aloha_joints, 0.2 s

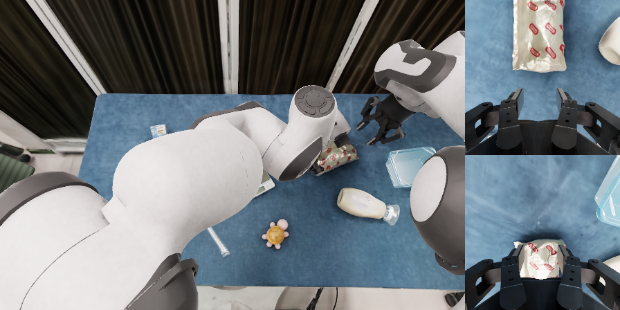R joints -14 32 -7 -105 20 123 -11, 570 -415 85, -11 28 -95, -92 -39 0, 43. L joints -35 34 -9 -106 2 148 -21, 490 -225 91, 7 -16 -99, -92 -39 0, 43. Camera 179 -34 851, 40 1 -92, -2 -100 -2
[-0.612, 0.592, -0.150, -1.846, 0.032, 2.588, -0.375, 0.50, -0.239, 0.559, -0.124, -1.826, 0.351, 2.141, -0.194, 0.50]

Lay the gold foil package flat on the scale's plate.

[-0.618, 0.614, -0.147, -1.822, 0.019, 2.588, -0.359, 0.50, -0.239, 0.567, -0.124, -1.816, 0.350, 2.131, -0.191, 0.50]
